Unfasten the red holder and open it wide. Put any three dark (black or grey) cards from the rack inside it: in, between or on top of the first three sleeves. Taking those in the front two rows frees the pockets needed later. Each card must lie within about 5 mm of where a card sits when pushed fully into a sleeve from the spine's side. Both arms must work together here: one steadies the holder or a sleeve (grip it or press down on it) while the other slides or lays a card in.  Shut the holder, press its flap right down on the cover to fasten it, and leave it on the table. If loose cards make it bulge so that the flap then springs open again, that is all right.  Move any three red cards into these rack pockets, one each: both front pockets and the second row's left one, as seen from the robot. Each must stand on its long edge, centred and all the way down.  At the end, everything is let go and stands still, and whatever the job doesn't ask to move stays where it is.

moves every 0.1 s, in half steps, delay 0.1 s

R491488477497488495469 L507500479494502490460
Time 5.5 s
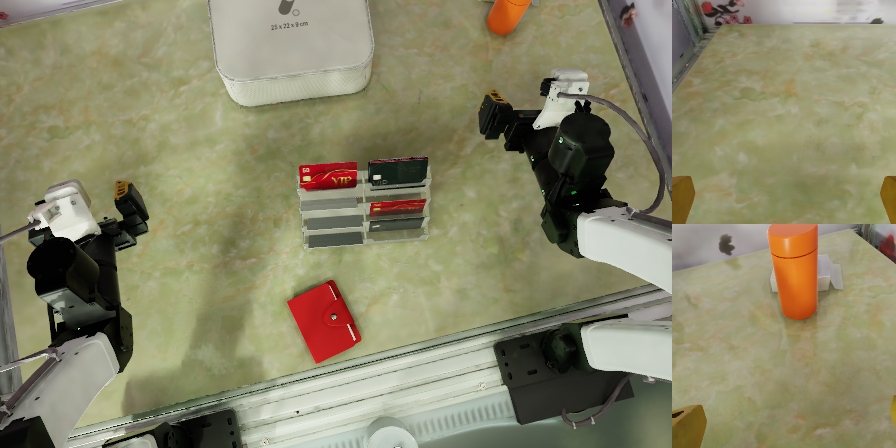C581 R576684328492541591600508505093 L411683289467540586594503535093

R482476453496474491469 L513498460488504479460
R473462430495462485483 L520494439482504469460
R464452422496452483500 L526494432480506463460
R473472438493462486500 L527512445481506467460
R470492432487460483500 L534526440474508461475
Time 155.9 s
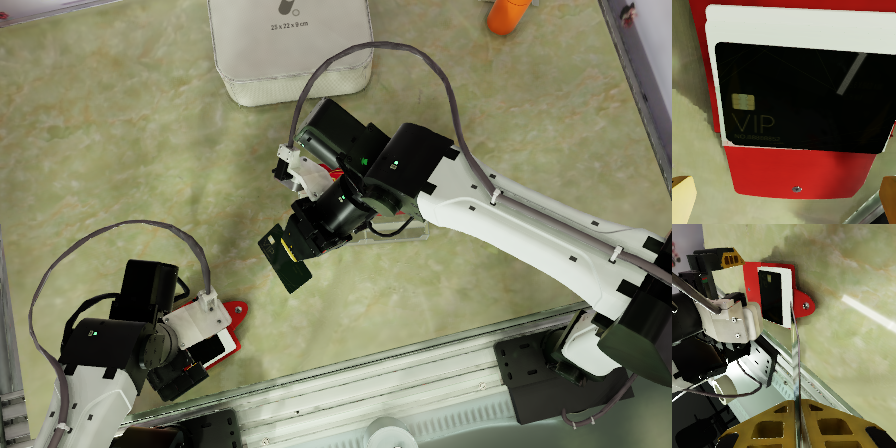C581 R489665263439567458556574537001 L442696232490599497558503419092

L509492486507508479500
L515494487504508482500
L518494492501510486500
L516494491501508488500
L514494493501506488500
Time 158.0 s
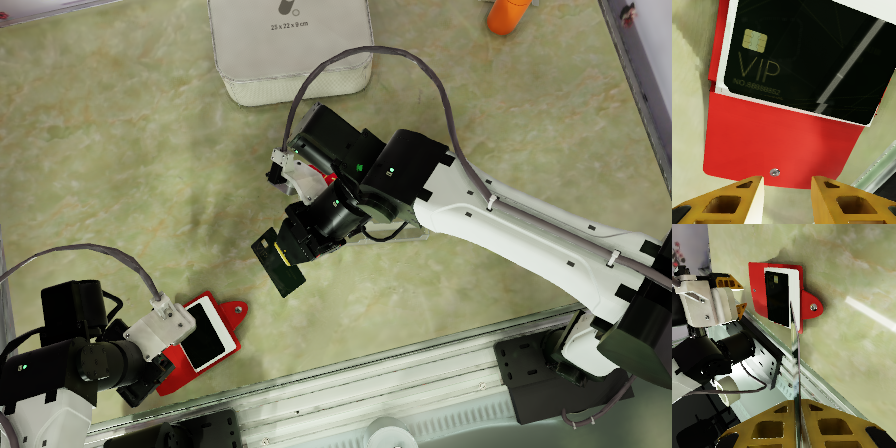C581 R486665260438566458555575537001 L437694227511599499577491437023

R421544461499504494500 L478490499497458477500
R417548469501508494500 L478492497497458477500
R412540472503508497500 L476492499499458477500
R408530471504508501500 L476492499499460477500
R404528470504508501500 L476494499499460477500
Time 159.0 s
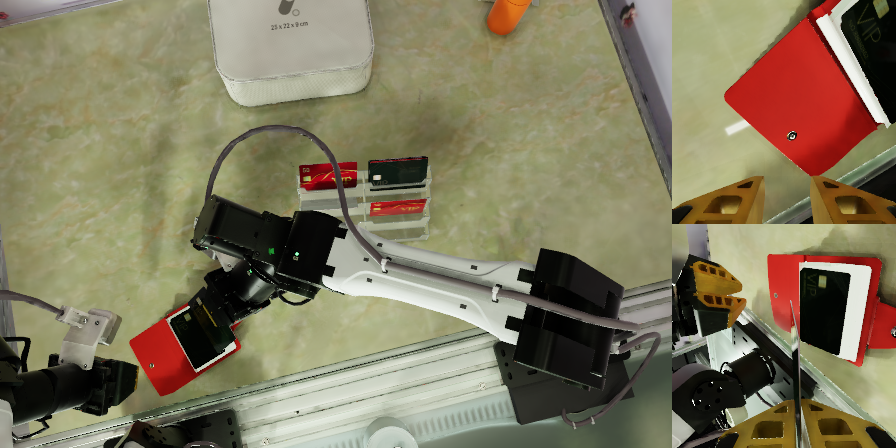C581 R462676242441567456557574537001 L427694223535593509594465492022

R444544483504506501500 L488502508499456479500
R452536487506506501500 L491500510498466483500
R457534490506506501500 L491504510497464485500
R459530493505504503500 L491506512499462485500
R460528495505504503500 L490506510499466485500
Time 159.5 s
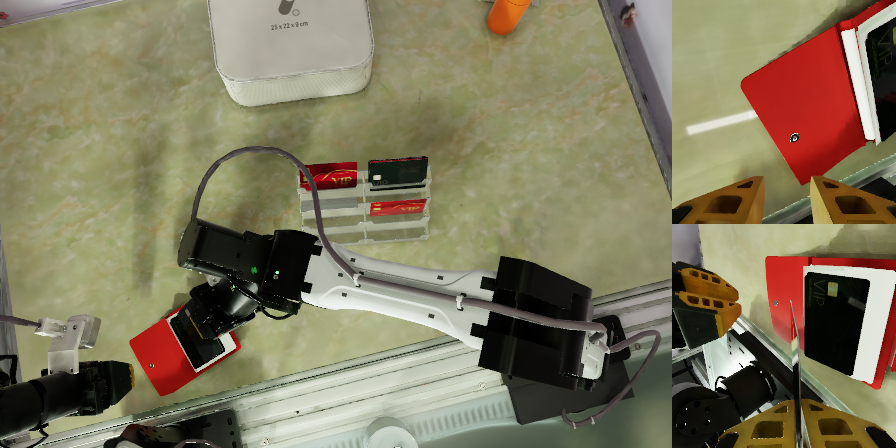C581 R457681239441568457558573537001 L426695223542589516588455515022

R462530495503504503500 L491510510499466485500
R464530494 L493514511499466487500
R467530492 L493516513499464487500
R468526495 L496514509500474490500
R472522498 L494516509499470487500
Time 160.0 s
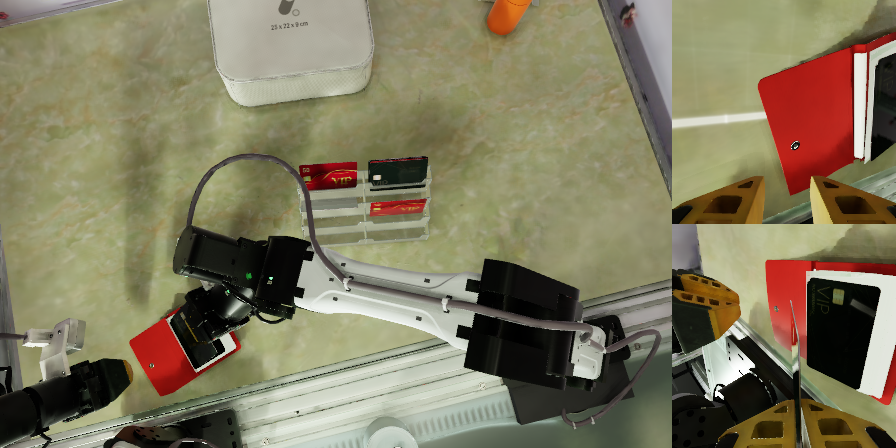C581 R454683237440568457557574536001 L425696223545586523580449532022

R473520500 L494518509499462485500
R475518501 L494518509499468487500
R475518501 L496514509500480492500
R482518500 L494508509501490496500
R490512498 L494508507500492498500
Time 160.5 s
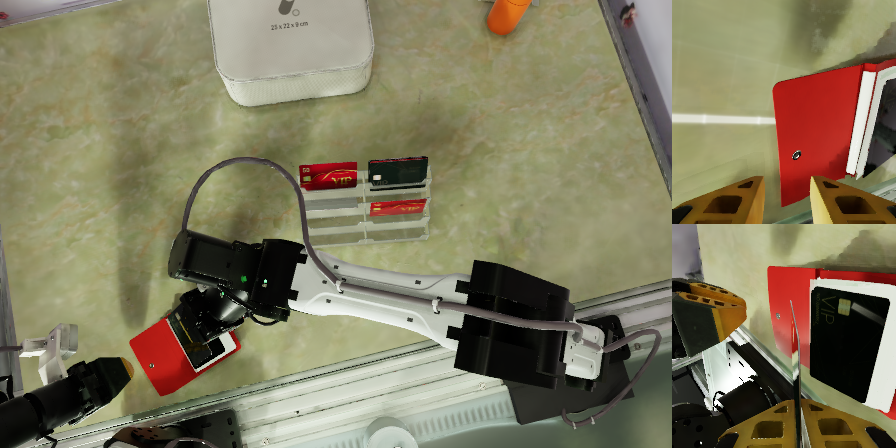C581 R452685237439568458557574536001 L424698224547584529571445544022

R494502501 L496508507500494498500
R496496501 L496508507500494498500
R498496502 L497506505
L499504504
hold
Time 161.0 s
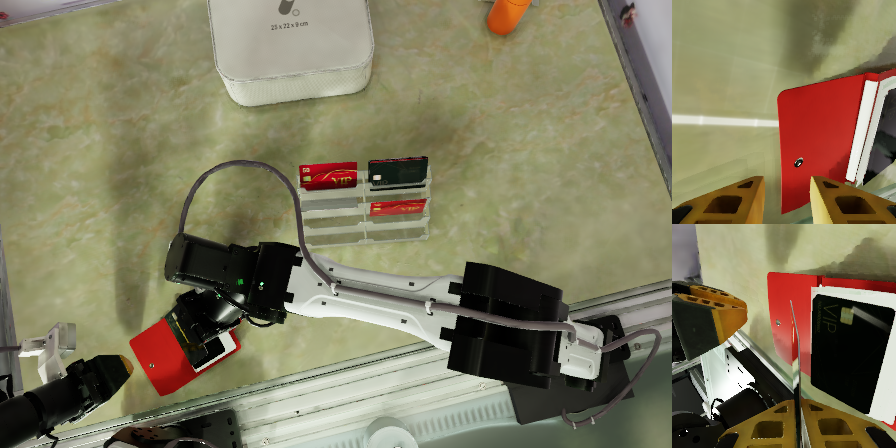C581 R451686237439568459557573537001 L424699225547583530569444546022

hold
hold
hold
L504506501
L508510502498502502500
L509514504
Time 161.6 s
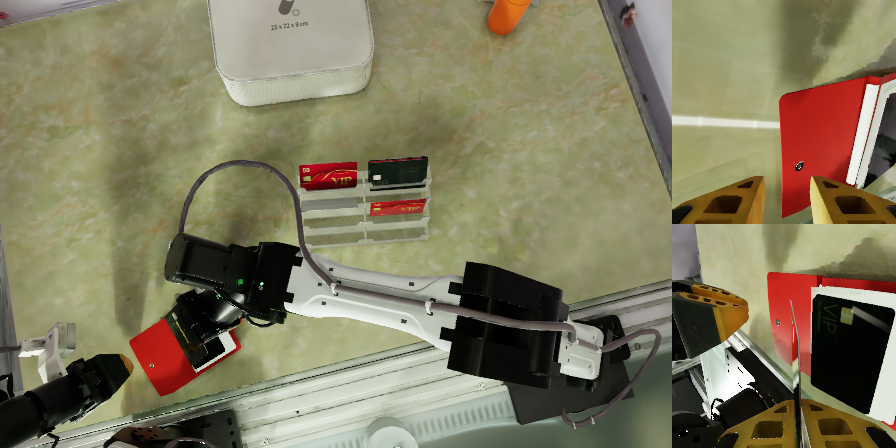C581 R451686237439568459557573537001 L424699225546583531569444547022

L507516506497502505500
L503512507499502506500
L501510506499500506500
L497508505501500506500
L499506506
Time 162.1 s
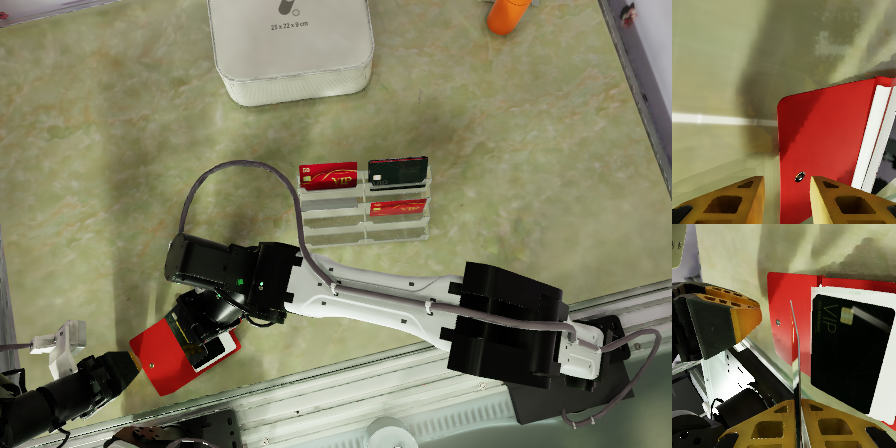C581 R451686237439568459557573537001 L426702225546584529569445548022

L499506506
L499506506
L499506506
L497504503
L497504503
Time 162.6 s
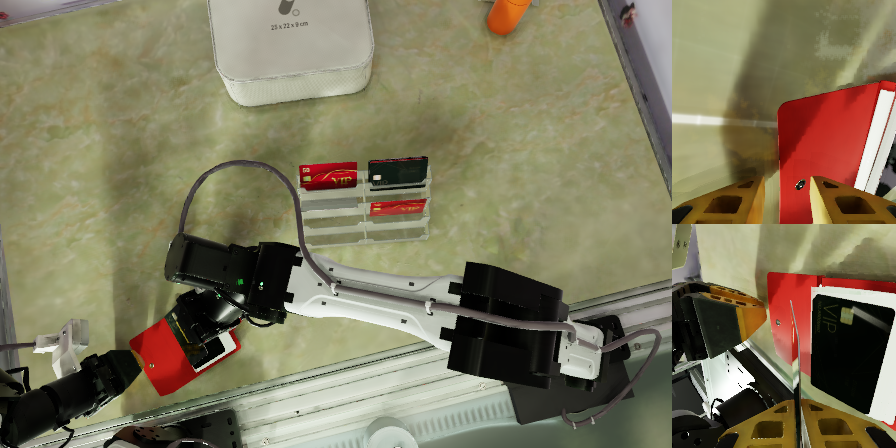C581 R451686237439568459557573537001 L426703226546584530568445548022

L497504503501504504500
L498506502499504504500
L496504501499504504500
L496504501
L496504499
L496504499499504506500
L496504499
L494504499
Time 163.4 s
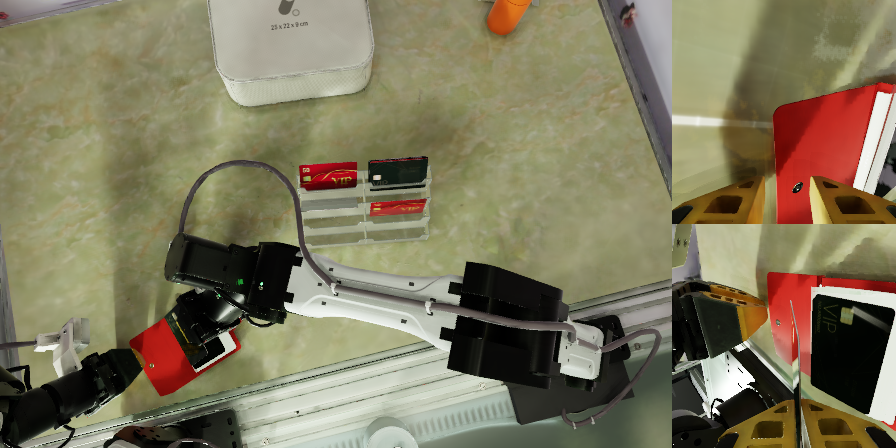C581 R451686237439568459557573537001 L427703226546583530568445548022

L494504499
L494504499
L496502499496502509500
L500500502493502513500
L500502500490502518500
L498502498487500522500
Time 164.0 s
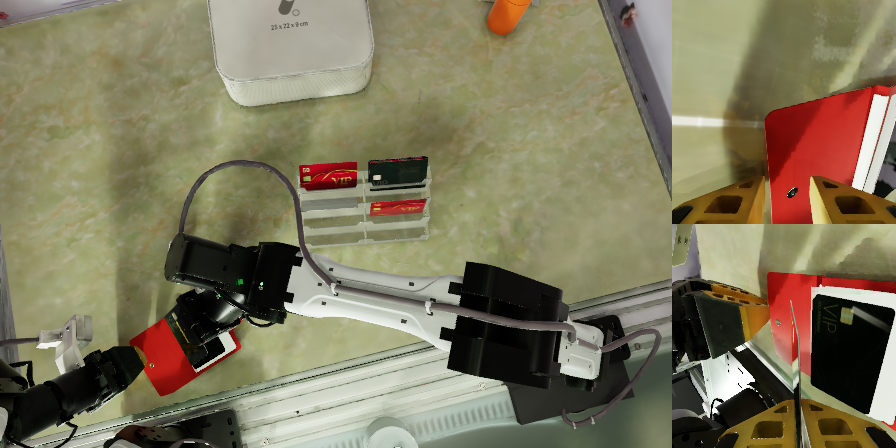C581 R451686237439568459557573537001 L428703227545584529570446547022

L493502494487498522500
L491502494485498521500
L491502494485498519500
L493502494488498518500
L493502494491496514500
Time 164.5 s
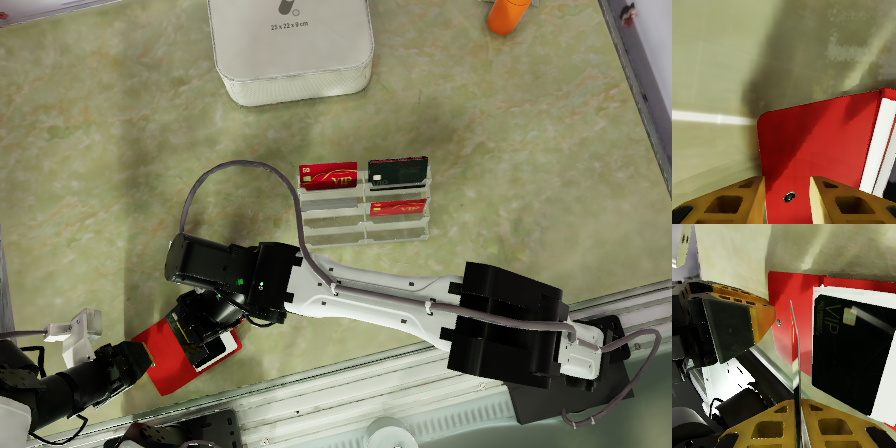C581 R451686237439568459557573537001 L429703228537590524575456549022

L493502494491496510500
L493502494494498509500
L495502495494500509500
L495502495496500507500
L497502495496500507500
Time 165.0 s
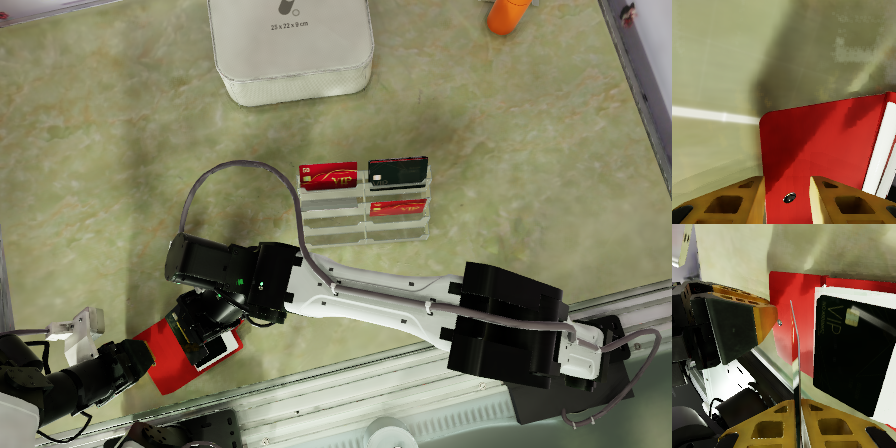C581 R451686237439568459557573537001 L429703228535591522576459551022

L495502495496500507500
L497502495496500507500
L495500495496502507500
L495498495496502507500
L495496495499502506500
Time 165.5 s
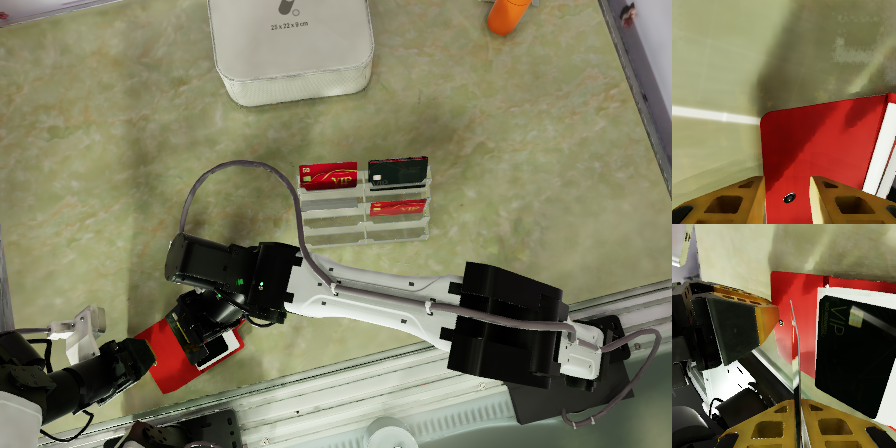C581 R451686237439568459557573537001 L429703229534591522575459551022

L495494495499500504500
L495492495500500502500
L497490495502500500500
L497488495502502498500
L499486496503502497500
L498486498
L500486498
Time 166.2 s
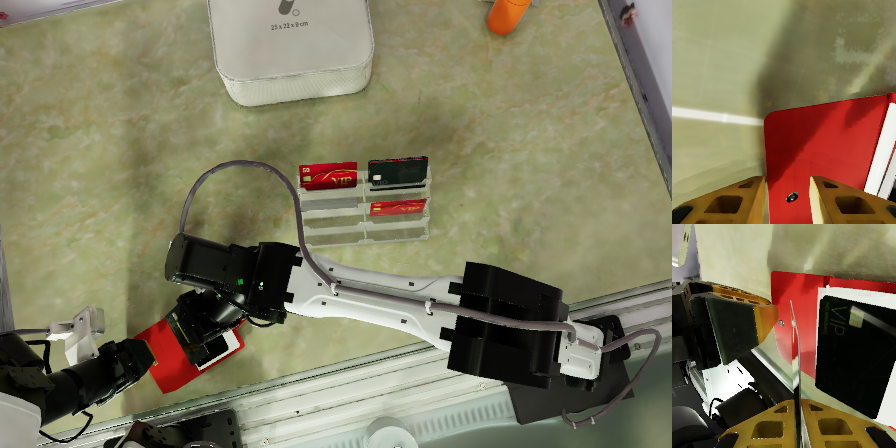C581 R451686237439568459557573537001 L429703229534591523576459551022

L500486498
L500486498
L500486498
L498488500
L498492500
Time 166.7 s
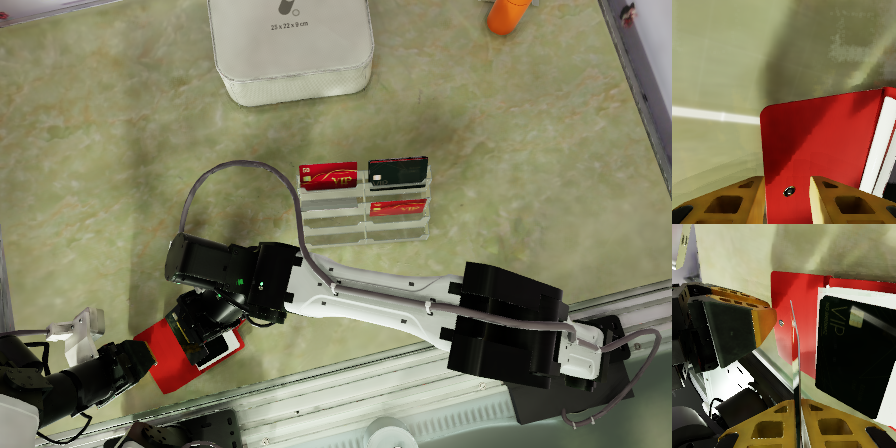C581 R451686237439568459557573537001 L429703228536591523575458551022

L498494500
hold
hold
hold
hold
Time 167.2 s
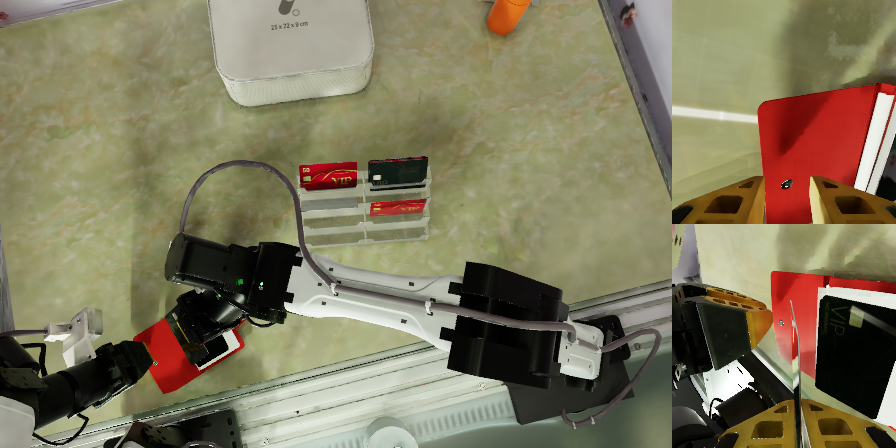C581 R451686237439568459557573537001 L429702228536590523575457550022

hold
R502502500 L497498512502500498500
R504504501500502500500 L497496522505500497500
R506506501 L497496530506502493500
R505502503 L501500531504500491500
R499492506501504504500 L504504526504502493500
R494488507503504507500 L502506525503500495500
R494484507503506507500 L500508527505498495500
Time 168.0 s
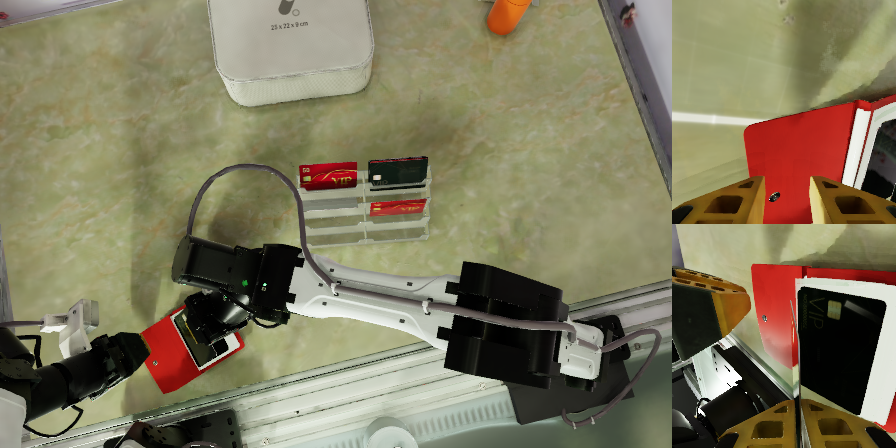C581 R453689237442570459560571536001 L429700232540588525574453548022

R492480508504504509500 L498508526
R491478510504506509500 L497510524
R490474510504506511500 L495512521
R489472512506506512500 L494514519
R487468511506506512500 L492516517
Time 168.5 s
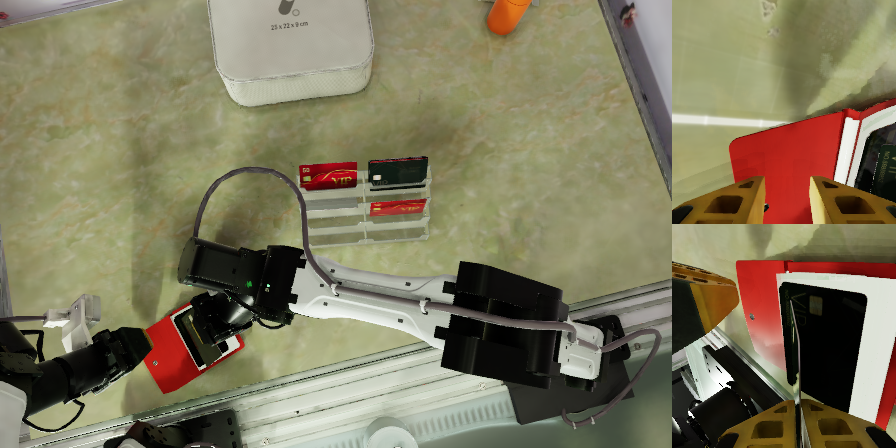C581 R455692236443571459562571534001 L430701234543587526572450548022

R485464513506504512500 L493514515
R485464511506504512500 L495514513
R485464511506504512500 L495512511
R487466511506504512500 L496514509
R489468512506504510500 L494514507499500504500
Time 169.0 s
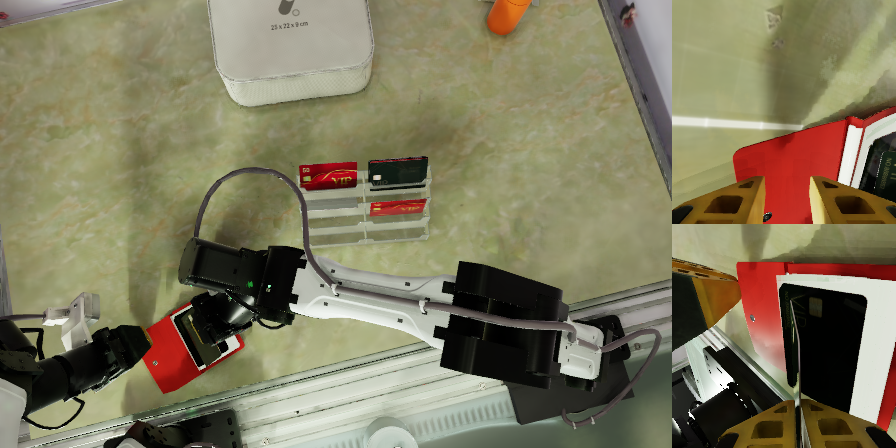C581 R454692236441570459561571534001 L429701234542587526572450548022

R492472508504504509500 L495516505
R494480507503502505500 L495514505
R499494504 L495514505
R502504500 L495514505
R502506500 L495514505
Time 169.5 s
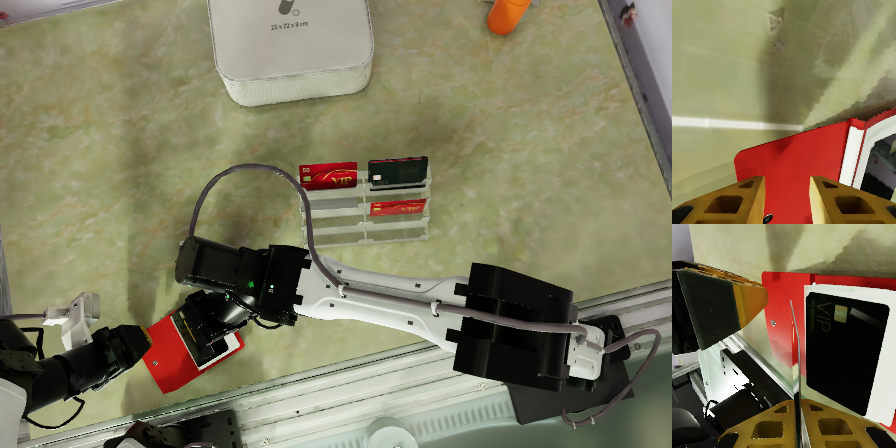C581 R453687237438568461558573535001 L429702234542587527572450548022

R502504500 L495514505
R502504500 L497512503
R502504498 L498510502
R500504498 L500508498
R500504498 L503506495
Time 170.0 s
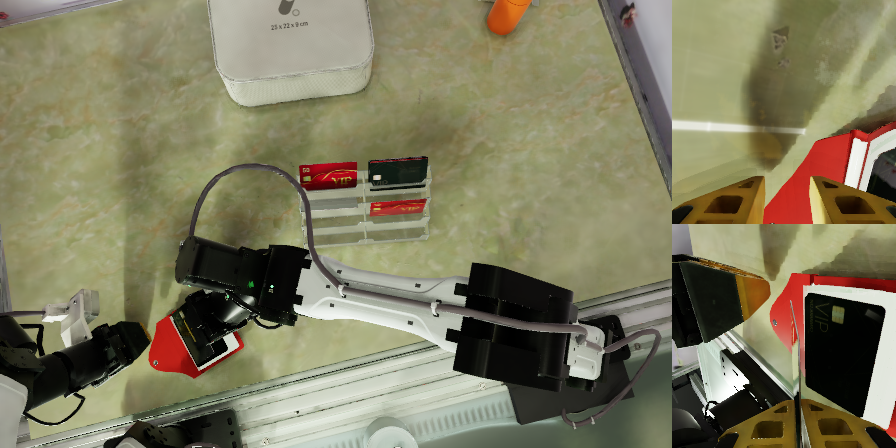C581 R453687238438568462558573535001 L428703236541587527573451548022

R502504498 L504504493
R502504500 L504504493
L504504493
L504504493
L504504493
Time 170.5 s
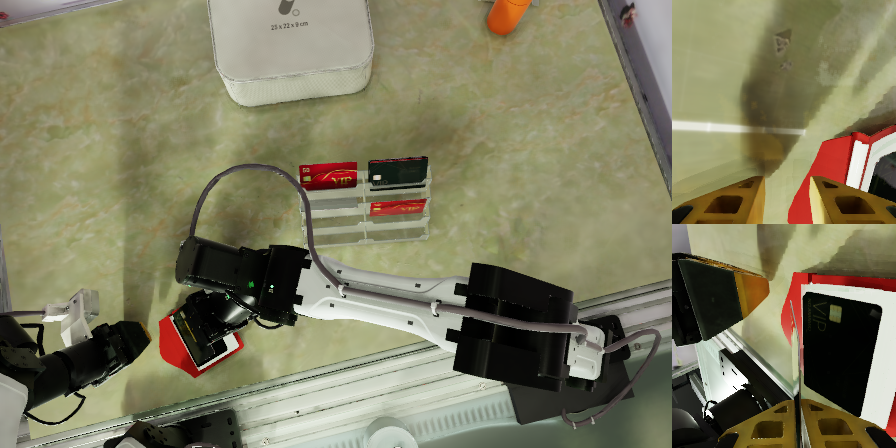C581 R453687237438568461559573535001 L428703236541587528573451548022

L504504493
L504504493
L504504493
L503502495498502498500
L501500496
L500498498
hold
L500496498
L500494500
L500494500
L500492500
L500492500
L500492500
L500492500
L500492500
L500492500
L500492500
L500492500
L500492500
L500492500
L500492500
L500490500
L500490500
L500488500
L500486498
L500486500
L500486500
L500486500
L500486500
L500486500
L500488500
L500492498
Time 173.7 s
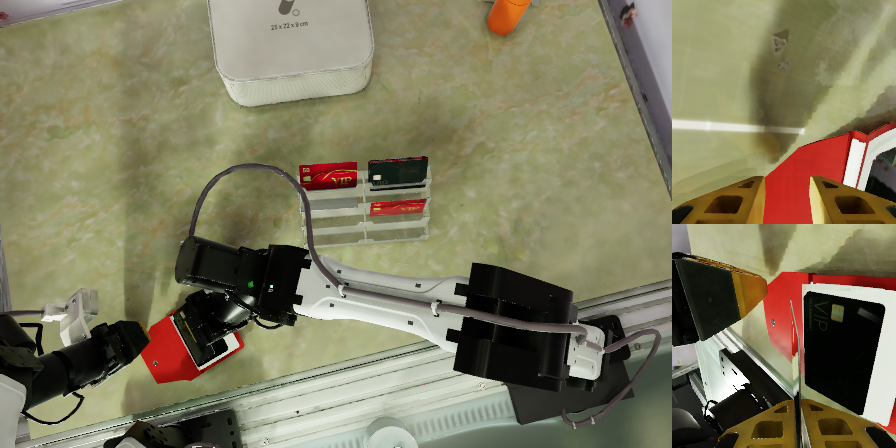C581 R453687237438568461559573535001 L428702236541587527573451548022

L500496498
hold
hold
hold
hold
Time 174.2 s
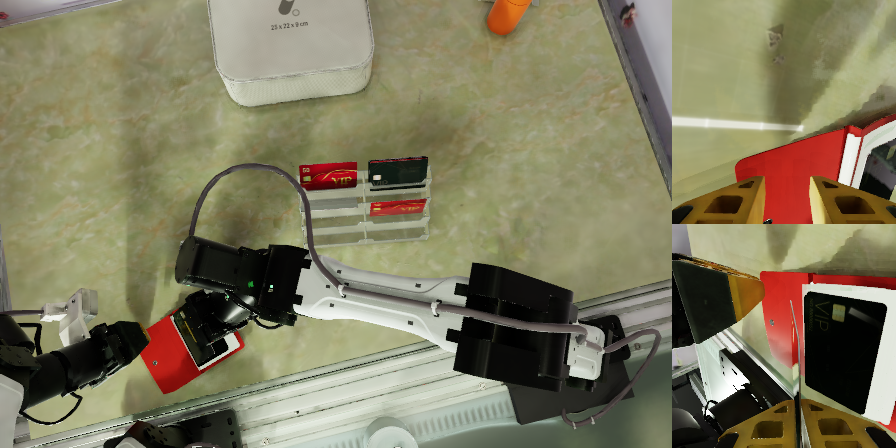C581 R453687237438568461559573535001 L428701236542587526572450548022

R498508498 L498500502504500501500
R497512497 L498502500
R497518497
R494518499 L500502502
R494514499 L500502502
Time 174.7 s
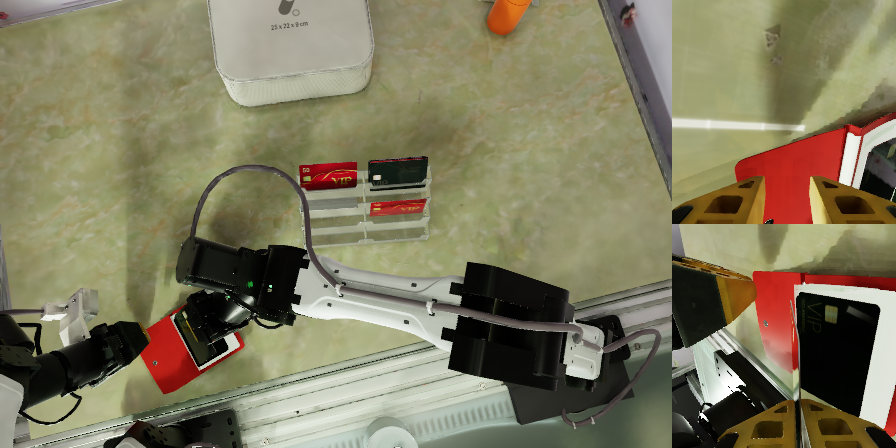C581 R453689237439569461560572535001 L428701236542587526573450547022

R494512499 L500504502
R494512499 L500504500
R497514497 L500504500
R498516498 L502504502
R500520498 L502502502
